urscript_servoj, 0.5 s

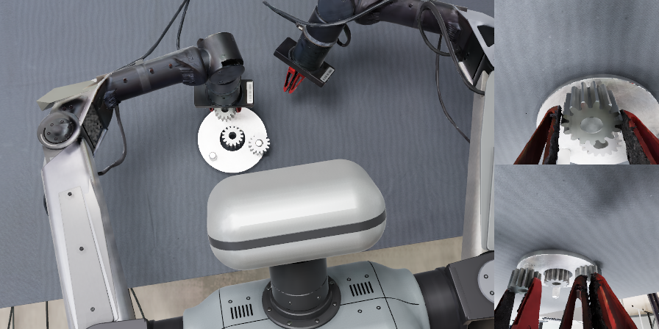R joints 25 154 -94 15 -74 101, 414 -84 81, -35 37 -86, -72 -69 0, 0. L joints -22 169 -89 15 88 -71, 403 43 46, -9 2 -100, -17 -99 -1, 42. Camera 78 59 1314, 16 -3 -99, -18 -98 0
servoj([0.4324, 2.6956, -1.6433, 0.2553, -1.2868, 1.7681]) # right
rq_move(255) # right
servoj([-0.3861, 2.9514, -1.5602, 0.2703, 1.5402, -1.2438]) # left
rq_move(143) # left

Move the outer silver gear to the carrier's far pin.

servoj([-0.3712, 2.9556, -1.5724, 0.2862, 1.5365, -1.2388]) # left
rq_move(255) # left
